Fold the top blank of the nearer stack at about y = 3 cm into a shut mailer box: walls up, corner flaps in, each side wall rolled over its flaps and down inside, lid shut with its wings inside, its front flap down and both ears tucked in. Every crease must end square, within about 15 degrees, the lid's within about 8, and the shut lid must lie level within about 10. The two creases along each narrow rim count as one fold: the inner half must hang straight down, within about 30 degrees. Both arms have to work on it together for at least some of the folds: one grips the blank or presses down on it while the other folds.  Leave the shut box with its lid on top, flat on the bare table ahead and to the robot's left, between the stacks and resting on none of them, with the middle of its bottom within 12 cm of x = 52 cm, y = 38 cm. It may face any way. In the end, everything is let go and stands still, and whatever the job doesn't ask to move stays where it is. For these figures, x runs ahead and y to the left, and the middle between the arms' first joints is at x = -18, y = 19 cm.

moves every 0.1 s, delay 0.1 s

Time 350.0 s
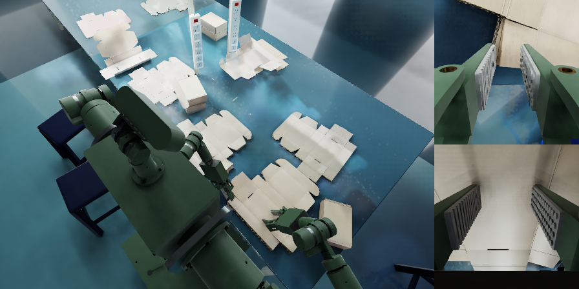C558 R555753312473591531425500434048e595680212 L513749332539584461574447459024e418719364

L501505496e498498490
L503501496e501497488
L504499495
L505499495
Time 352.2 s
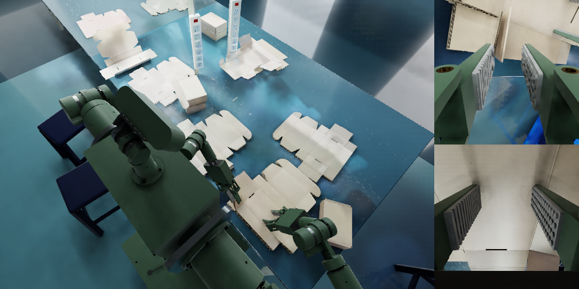C558 R555753312473591530425500434048e595680212 L521740325543578454572439465026e422716360

L500500500500500500500
L506497497
L502499499
hold
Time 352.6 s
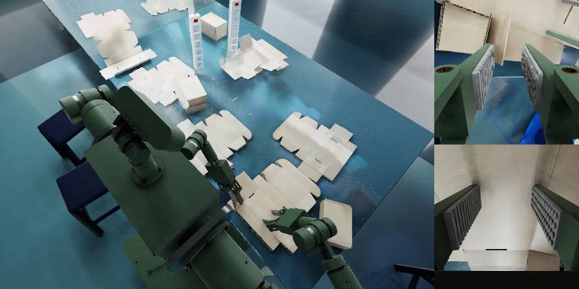C558 R555753312473591530425500434048e595680212 L522740325544577454571439466026e422716360

hold
L503501498499500499500
L505501496498500498500
L505501496497500498500
L505500495497500498500
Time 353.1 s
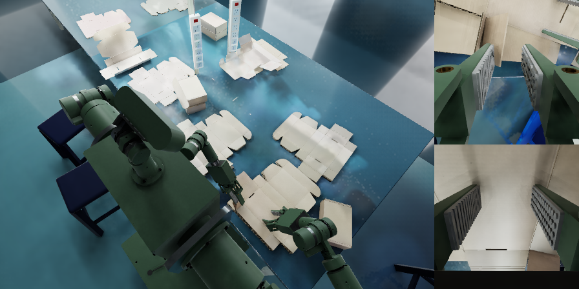C558 R555753312473591530425500434048e595680212 L523740324546575452570436468026e422716360

L502500497e500502505
Le501501506
L495491506
L489481512
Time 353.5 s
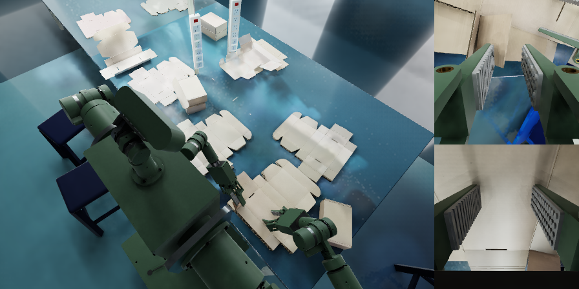C558 R555753312473591530425500434048e595680212 L523739324547573450569435469026e422717362

L505488523502502499500
L523498533505504498500
L530501540507505497500e528492537
L533500543507505497500e528490544
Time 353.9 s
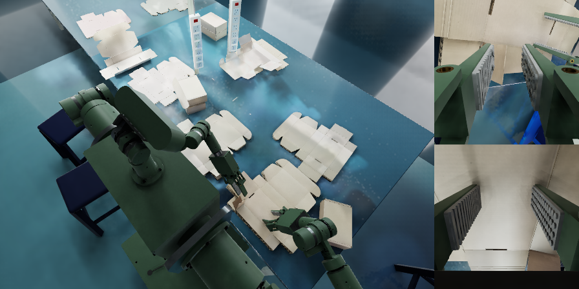C558 R555753312473591530425500434048e595680212 L528736335546575452566435463026e428715368

L534501547508505497500
L534501546508506497500
L533501544507506497500
L534501545507506497500e521479540
